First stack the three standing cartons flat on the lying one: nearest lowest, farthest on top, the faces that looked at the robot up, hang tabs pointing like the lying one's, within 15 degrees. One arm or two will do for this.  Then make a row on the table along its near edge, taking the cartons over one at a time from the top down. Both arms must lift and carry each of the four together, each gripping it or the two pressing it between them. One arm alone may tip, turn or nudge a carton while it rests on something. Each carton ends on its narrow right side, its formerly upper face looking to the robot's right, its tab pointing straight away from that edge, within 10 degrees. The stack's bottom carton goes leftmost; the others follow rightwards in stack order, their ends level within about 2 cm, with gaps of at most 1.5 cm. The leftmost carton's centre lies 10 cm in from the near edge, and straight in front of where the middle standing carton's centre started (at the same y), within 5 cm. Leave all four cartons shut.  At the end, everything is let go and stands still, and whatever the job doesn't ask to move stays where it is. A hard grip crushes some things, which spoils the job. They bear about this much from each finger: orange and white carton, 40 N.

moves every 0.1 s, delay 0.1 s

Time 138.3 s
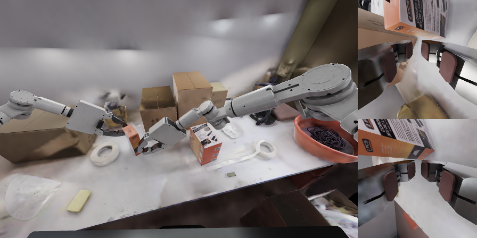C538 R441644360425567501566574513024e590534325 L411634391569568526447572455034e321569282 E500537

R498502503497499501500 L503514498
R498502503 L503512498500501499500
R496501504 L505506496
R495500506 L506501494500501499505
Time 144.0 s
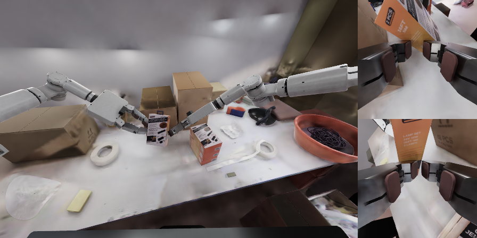C538 R485619369423563501540548578023e631524317 L453615375578563496482515403037e340558304 E500537

R511494502504497501500 L511496497493497498500
R512495502504498501500 L512495497494497499500
R512494502505497501500 L513496496493497499500
R512494501504497502500 L514495496492497498500
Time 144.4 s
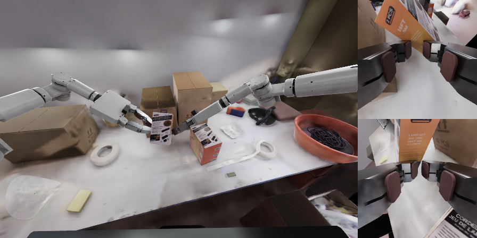C538 R490617370421562501535543583023e636525316 L458613374579561493487506401037e342558306 E500537

R510495502504497502500 L511496497493497498500
R511495502504498501500e509499495 L511497497494497498500
R512495501505497501500e509497494 L513496497493497498500
R513495501505497501500 L513496496493497499500e506496504
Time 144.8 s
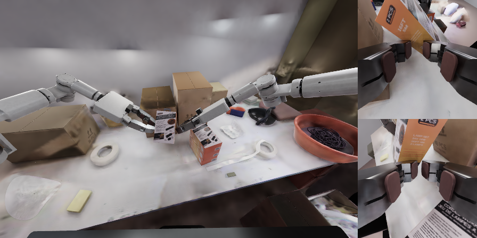C538 R495615371420560502531538587023e641526314 L463611373582557491492495400037e344558307 E500537

R511495502504498501500 L512497496493497499500e504496503
R511495501504497502500 L512496496493497498500
R512495501504497502500 L513497497493497498500
R512495502504497502500 L514497497493497498500
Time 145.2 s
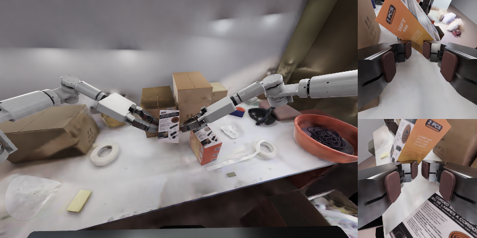C538 R501612371419558502526532591023e645527312 L468609371583554489497484401037e345558309 E500537

R511496502504497501500 L513497497494497498500
R511496502504497501500e506498495 L512497497494497499500
R512496501505497502500 L513497496493497499500
R512496501505497502500 L514497496493497498500
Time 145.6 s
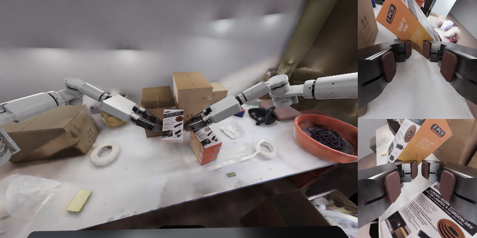C538 R506611372417556502520527594023e649528310 L473608370585551488501474403037e346559309 E500537

R511496501504497501500 L513497496494497498500
R511497501504498501500 L513498497494497498500
R512496502504497502500 L513498497494497498500
R513497501504497502500e504499496 L514498497493497498500
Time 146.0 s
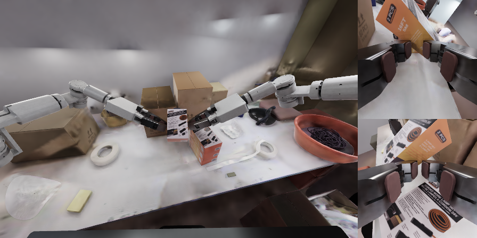C538 R511609373416554502516520597023e653529308 L479607369587547487505465406037e347561310 E500537

R512498501504497502500e503497496 L514497496493497498500
R512498500504497501500 L513498496494497498500
R511498502504497501500 L513498497495497498500
R511498502504497501500 L514499497495496499500
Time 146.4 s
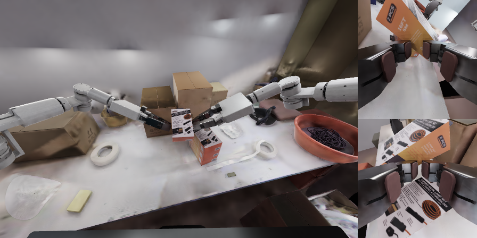C538 R516609374415552502511514598023e655530306 L484606368589543487509456411037e347562310 E500537

R513498502504497502500 L515499496494496499500
R512498501504496502500 L514498496494497498500
R512498501504497502500e502500498 L514499497494497498500
R512499501505497501500e502498497 L514500497495497499500
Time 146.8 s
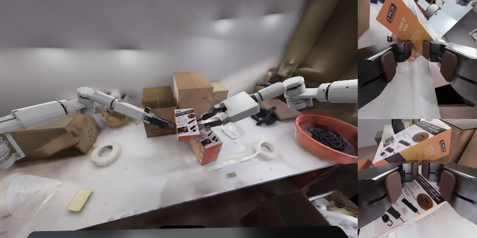C538 R522608375413550501506509599023e657532306 L490606367591540489513448415037e347564310 E500537

R513500501504497501500 L514499497496497499500
R512499501504496502500 L514499497495497498500
R512500501504496502500 L515500497495497498500
R512500502504497501500 L514501497495496499500
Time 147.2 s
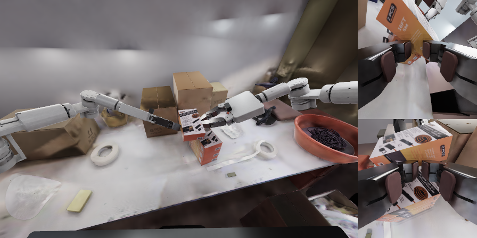C538 R527608375412548499500502600023e659533305 L496606366592537491515442420037e347565310 E500537

R512499501504497501500e500499500 L514500497495496499500
R507499500503498501500 L509500497497498499500
R507501501503498501500 L509501497498499500500
R510501501504496501500 L512501498497498500500
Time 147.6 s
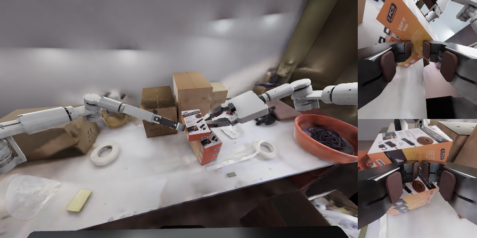C538 R531608376412547499496496600023e659534305 L501606365593536493518437424037e347567310 E500537

R511501501504496501500 L514501498496497499500
R509501501504497501500 L513501498497497499500
R508501501503497502500 L511501497497497500500
R508500500503497502500 L510501498497498500500
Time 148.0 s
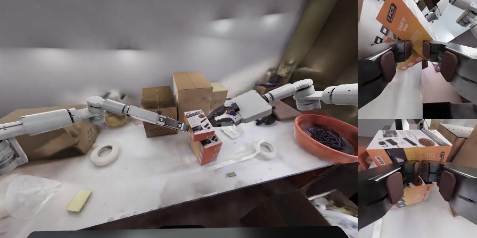C538 R536608377411546497492490599023e660536305 L506607365594535495521434428037e347567310 E500537

R507501500502498501500e496497502 L509501498498498499500
R506500500502498500500e496496502 L508501498
R504501500 L506500498499499500500e501496501
R504500501502498501500 L506500500498499500500e502495502
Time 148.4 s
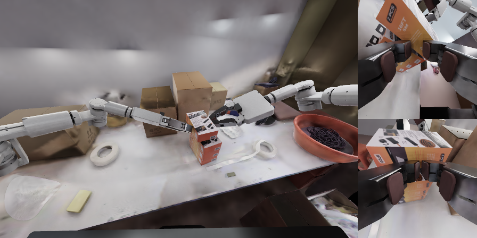C538 R539609377411545496489487598023e659536306 L510608364594534496522432431037e348568310 E500537

R504501499 L506500499
R503501499502499501500 L505502499499499500500
R503500500 L505501500
R503500500501498500500e496499503 L505501499499499500500
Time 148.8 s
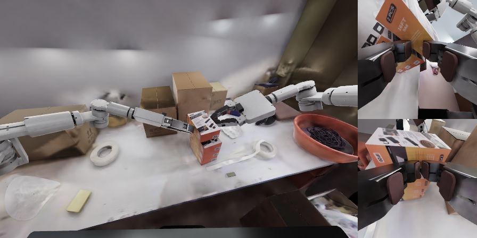C538 R541609378410544496487484598023e659537307 L512608364594534497523430432037e348567311 E500537

R503500499e495499503 L504500499
R502501499501499501500 L503501500499499500500
R501501499502499501500 L503501500
R501500499 L503500499
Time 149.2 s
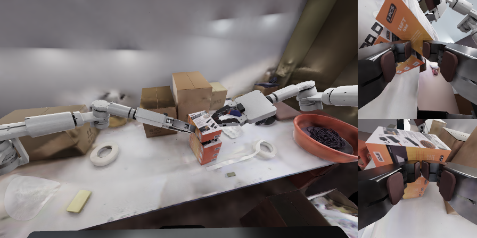C538 R542609378410544495486482597023e658538307 L514608363594534498524430433037e349567311 E500537

R501500499 L503500500
R501500499501499500500 L503500500499499500500
R501500500 L503500500
R501500500501498501500 L503500499
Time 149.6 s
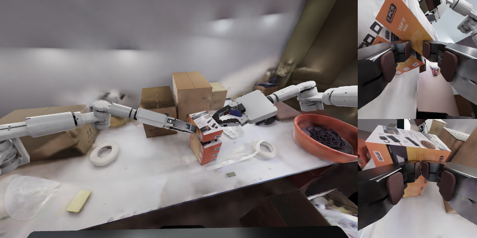C538 R543610378410544495485481597023e658538307 L515608363594534498524429434037e349567311 E500537

R501500499 L502500500
R501500499 L502500500
R501500499 L503500500499499500500
R501500499501499500500 L503500500
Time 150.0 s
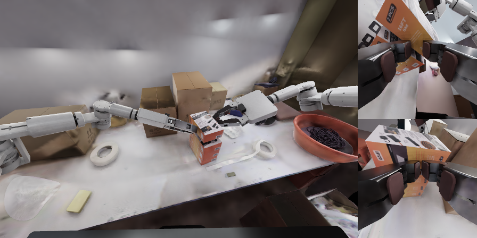C538 R544610378410543494484480597023e658539308 L516609363594534498525429434037e350567311 E500537

R501500499 L502500500
R501500499 L502501500
L502501500
hold
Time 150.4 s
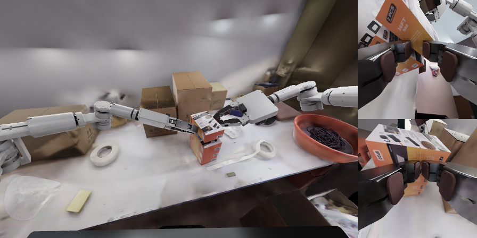C538 R545610378410544494483480596023e658539308 L517609363594534499525429435037e350567312 E500537

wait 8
R499504496 L500504497499499500500
R498509494 L499509494
R498511492 L499510493498499500500
R498508494 L499508496
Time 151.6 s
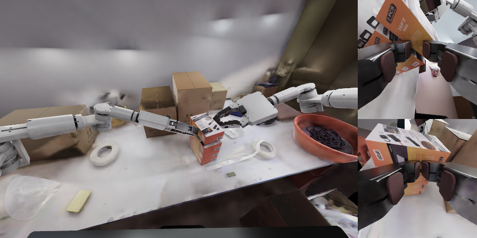C538 R545612377410544494483479596023e659540308 L517611361594534499526428436037e349568311 E500537

R499506496 L500506498
R499506498 L500506500
R499506499 L500506501
R499506499 L500506501
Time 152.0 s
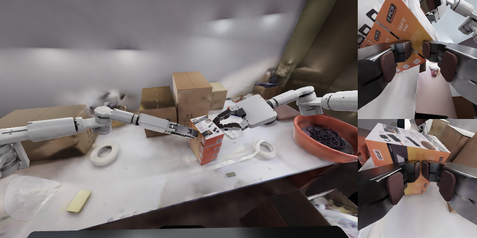C538 R545615376410544493483480596023e659541307 L517614360594534499526427437037e348570310 E500537

R502503500 L497503499
R505500501 L494500498
R505500502 L493500498
R504500502 L495500499
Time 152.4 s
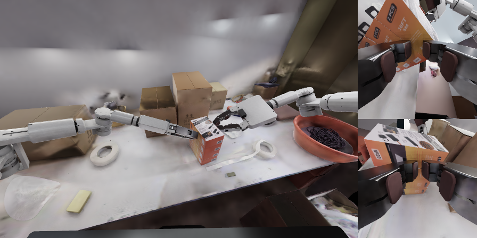C538 R545616376410543493482480596024e659542308 L516615359594534499525427437037e348571310 E500537

R503499501 L496499499
R504498501 L496499498
R504499501 L496499499
R504499502 L496498499
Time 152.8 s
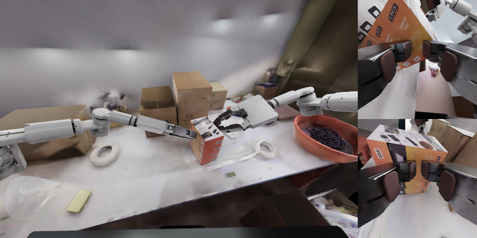C538 R547616376410543492482480596024e659542308 L514615359594534499526427437037e346571309 E500537

R503499501 L497499499
R502494501 L498494499
R502488501 L498488500
R502489501 L497488500
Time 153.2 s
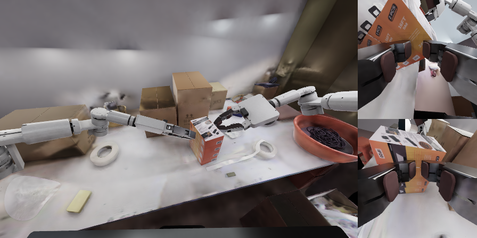C538 R548614376410543492482480596024e659542308 L513613358594534499526426437037e345570308 E500537

R501494500 L498494500
hold
hold
hold
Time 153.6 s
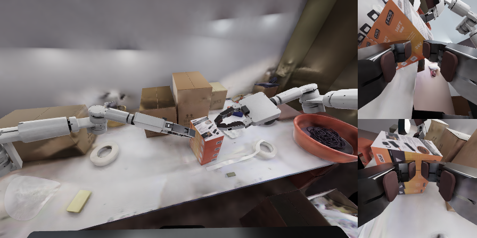C538 R548612377410542492482480596024e659541308 L513611358594534499526427437037e345569308 E500537

hold
hold
hold
hold
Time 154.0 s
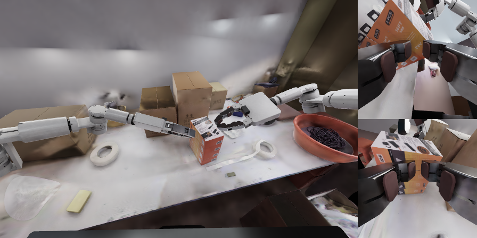C538 R548612377410542492482480596024e659541308 L513611358594534499526427437037e345569308 E500537

hold
hold
hold
hold
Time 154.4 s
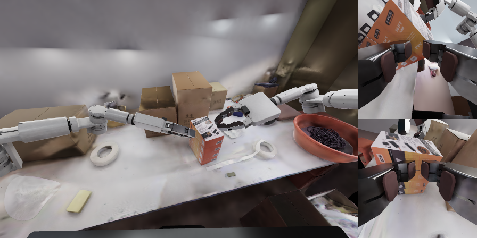C538 R548612377410542492482480596024e659541308 L513611358594534499526427437037e345569308 E500537

hold
hold
hold
hold
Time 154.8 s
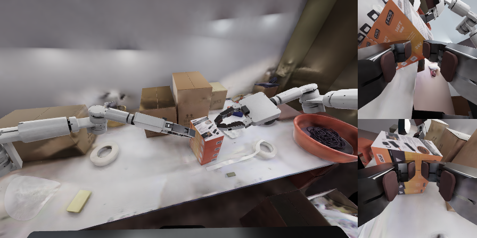C538 R548612377410542492482480596024e659541308 L513611358594534499526427437037e345569308 E500537

hold
hold
hold
hold
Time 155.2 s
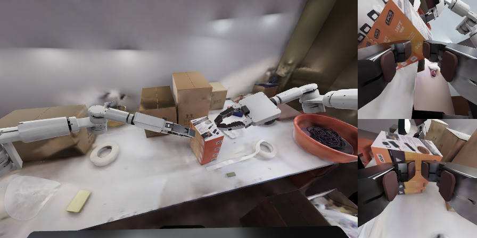C538 R548612377410542492482480596024e659541308 L513611358594534499526427437037e345569308 E500537

hold
hold
hold
hold
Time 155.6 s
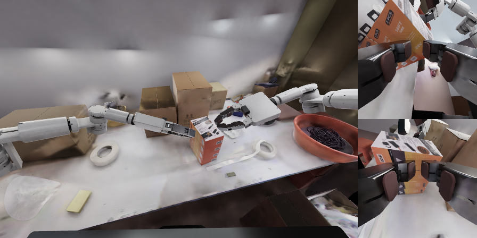C538 R548612377410542492482480596024e659541308 L513611358594534499526427437037e345569308 E500537

hold
hold
hold
hold
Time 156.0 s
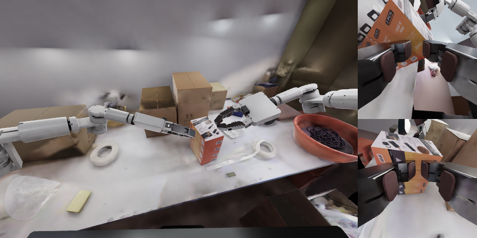C538 R548612377410542492482480596024e659541308 L513611358594534499526427437037e345569308 E500537

hold
hold
hold
hold
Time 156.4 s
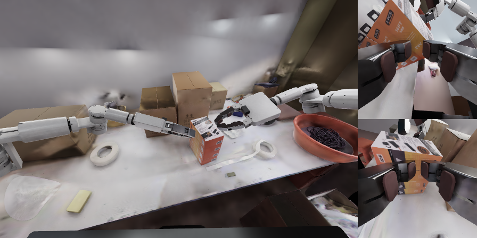C538 R548612377410542492482480596023e659541308 L513611358594534499526427437037e345569308 E500537

hold
hold
hold
hold
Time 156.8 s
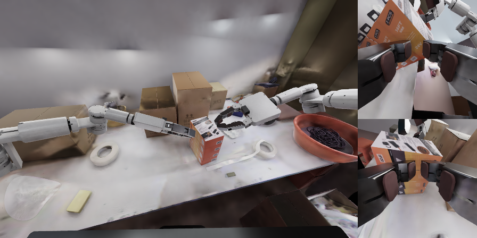C538 R548612377410542492482480596023e659541308 L513611358594534499526427437037e345569308 E500537

hold
hold
hold
hold
